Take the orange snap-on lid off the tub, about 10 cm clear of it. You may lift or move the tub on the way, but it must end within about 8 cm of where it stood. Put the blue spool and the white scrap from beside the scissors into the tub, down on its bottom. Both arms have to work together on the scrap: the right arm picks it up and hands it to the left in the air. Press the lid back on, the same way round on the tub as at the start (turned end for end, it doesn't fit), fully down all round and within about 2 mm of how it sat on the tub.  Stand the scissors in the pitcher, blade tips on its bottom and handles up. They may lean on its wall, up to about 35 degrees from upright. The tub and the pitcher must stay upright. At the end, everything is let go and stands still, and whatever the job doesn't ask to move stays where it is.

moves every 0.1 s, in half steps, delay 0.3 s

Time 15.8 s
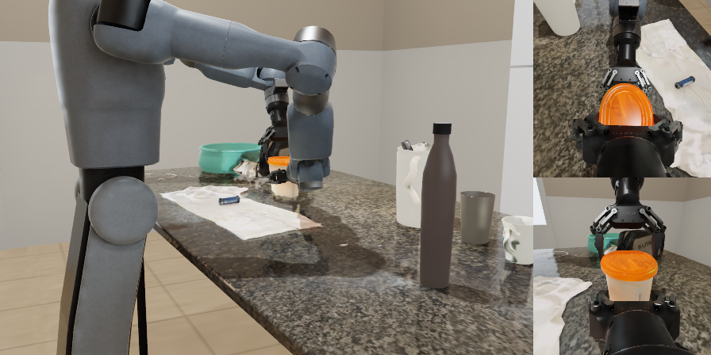C510 R519572650483528595598499518076e527492511 L518563650506584446402495482097e426473684

L501490498
L499496497
L501494498
L501494498
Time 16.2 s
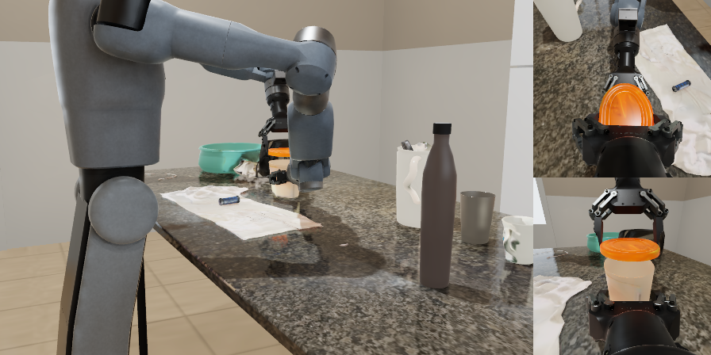C510 R519572650484529594598499517076e527492511 L519557650507584446402496482097e425468684

L500494500
L502496501
hold
hold
hold
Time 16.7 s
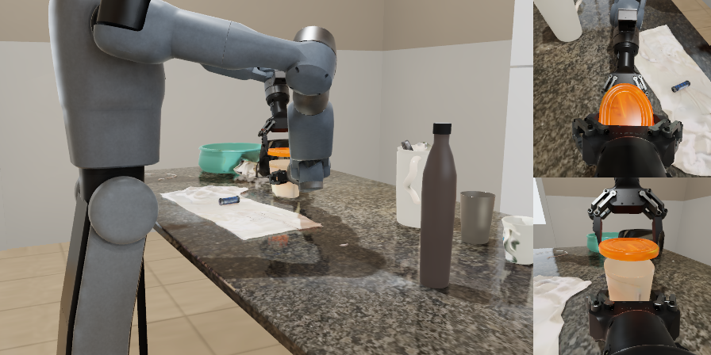C510 R519572650484529594598499517076e527492511 L518557650507584445402496482097e425468684

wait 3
R500502500498500499527 L471500521
R500502500498500499527 L444500546
R497498501500500500522 L415504571
R498494504503500499507e504474524 L404504575
R504482469e509456496 L402512580e422490512
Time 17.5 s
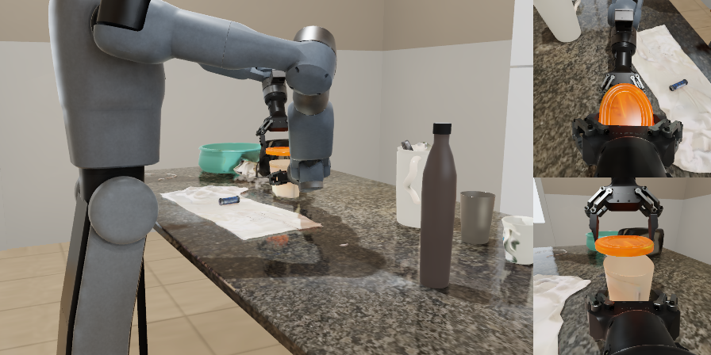C510 R520573650484530594599499517088e527492511 L515556653507583445402496482097e421468685

R508476430 L403520577e431490508
R521468396 L403530577
R513462384 L405540578
R517468377487496498500 L406548576
